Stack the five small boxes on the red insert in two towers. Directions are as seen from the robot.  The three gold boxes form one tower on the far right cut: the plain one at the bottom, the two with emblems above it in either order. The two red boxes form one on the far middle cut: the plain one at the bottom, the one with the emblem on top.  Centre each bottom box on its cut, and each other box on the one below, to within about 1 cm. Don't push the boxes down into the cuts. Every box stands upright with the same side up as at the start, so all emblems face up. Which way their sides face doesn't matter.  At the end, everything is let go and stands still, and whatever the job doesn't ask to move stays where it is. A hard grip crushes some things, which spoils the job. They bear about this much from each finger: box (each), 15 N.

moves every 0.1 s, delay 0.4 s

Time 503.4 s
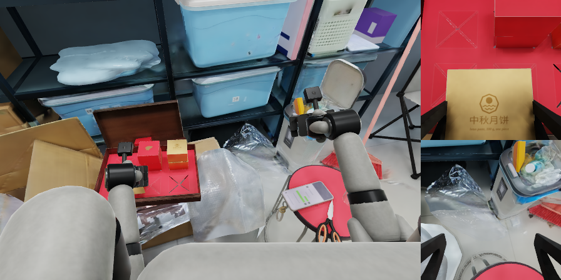C546 R583620383512564576598481501090e578600267 L432654353486582556599508513077e466611249

L524485524500500500500
L525488524
L523490527
L522494529
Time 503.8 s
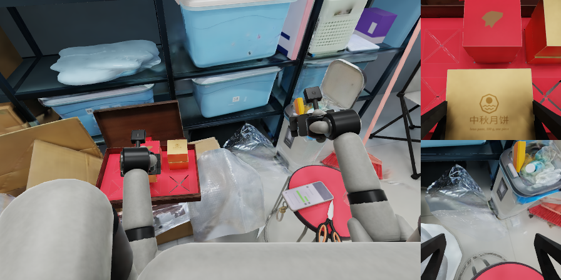C546 R583620383512564576598481501090e578600267 L442647360486581557599508513077e469610256

L523495530
L522494532
L520496534
L519497531501501500500
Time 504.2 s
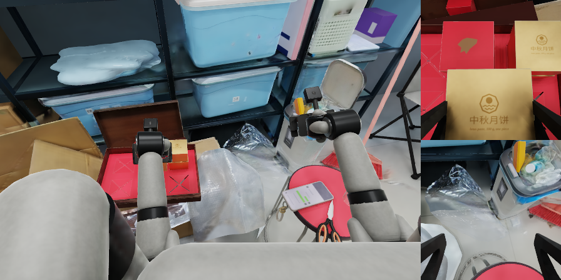C546 R583620383512564576598481501090e578600267 L451644369486582556599508513077e474607265

L511496520
L506497517
L506501516
L509501516
